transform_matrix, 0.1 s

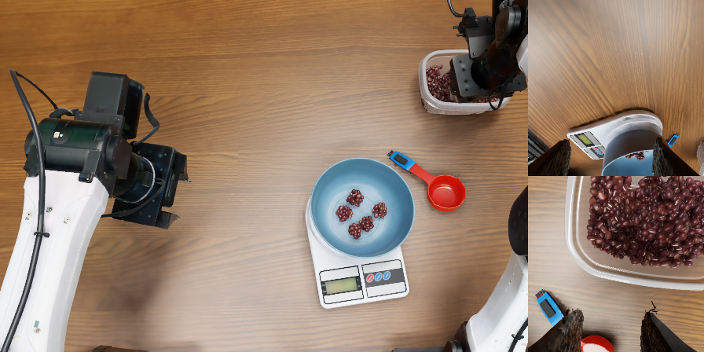R 432 -300 138, 15 0 -99, 10 -99 1, 32. L 250 167 209, 8 -29 -95, 96 -25 15, 48. Camera 33 42 912, 33 0 -95, -4 -100 -1
right matrix: 0.983 0.101 0.151 0.432 0.102 -0.995 0.002 -0.300 0.151 0.013 -0.988 0.138; gripper: 0.032
left matrix: 0.280 0.957 0.078 0.250 0.924 -0.247 -0.294 0.167 -0.262 0.155 -0.953 0.209; gripper: 0.048

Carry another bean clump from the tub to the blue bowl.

right matrix: 0.990 0.044 0.135 0.447 0.044 -0.999 0.006 -0.316 0.135 0.000 -0.991 0.124
left matrix: 0.280 0.957 0.079 0.250 0.924 -0.247 -0.293 0.167 -0.261 0.155 -0.953 0.209
